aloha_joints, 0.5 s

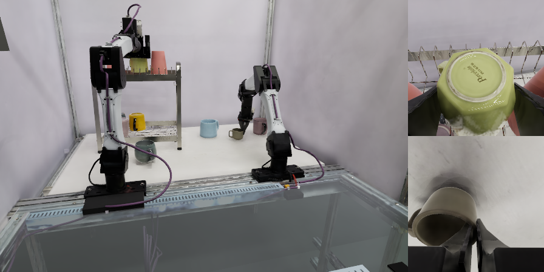R joints -5 128 105 -58 1 27, 438 -331 47, 16 -3 -99, -53 -85 -6, 5. L joints -13 96 110 -19 -3 0, 504 203 452, 98 -16 -8, -16 -99 -1, 75. Camera -824 188 469, 92 -22 -31, -23 -97 0
[-0.221, 1.684, 1.920, -0.323, -0.052, 0.000, 0.83, -0.084, 2.226, 1.826, -1.018, 0.022, 0.471, 0.05]

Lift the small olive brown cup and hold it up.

[-0.213, 1.669, 1.872, -0.296, -0.042, -0.012, 0.38, -0.084, 2.226, 1.829, -1.021, 0.020, 0.460, 0.00]
